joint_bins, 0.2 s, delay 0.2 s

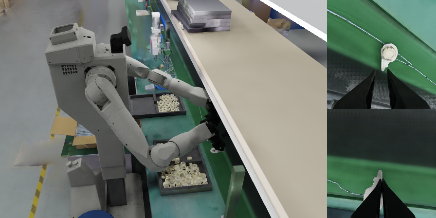R joints -41 -40 61 85 -93 -42 -44, 682 -180 66, 48 6 -87, 11 -99 0, 3. L joints 53 20 -67 -58 -43 -23 76, 700 78 39, 6 4 -100, -50 87 0, 28. Camera 130 -1469 1299, 12 82 -56, 99 -14 0

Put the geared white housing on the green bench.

128 128 128 128 128 128 128 0 127 126 126 136 125 126 121 79
